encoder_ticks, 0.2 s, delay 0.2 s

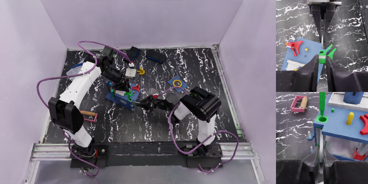R joints 39 112 27 85 -39 0, 247 36 93, 21 98 -1, 98 -21 0, 5. L joints -22 95 94 -77 49 72, 259 84 234, -16 -75 -64, -98 19 2, 11. Camera -178 29 962, 50 1 -87, -1 -100 -1
2495,3322,2355,3011,1608,2044,5,1798,3127,3114,1177,2604,2872,11

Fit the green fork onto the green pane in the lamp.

2494,3323,2361,3002,1609,2045,0,1803,3117,3094,1194,2623,2882,0
